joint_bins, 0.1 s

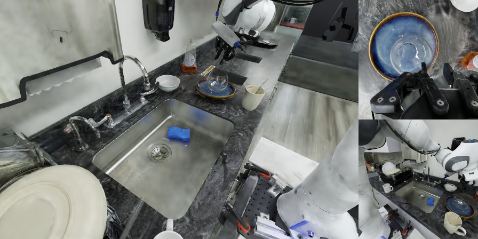R joints -17 9 -19 -114 16 140 58, 552 -375 200, 33 -9 -94, 91 -24 34, 35. Camera 206 450 533, 43 -63 -65, -80 -60 5

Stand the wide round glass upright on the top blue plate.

done
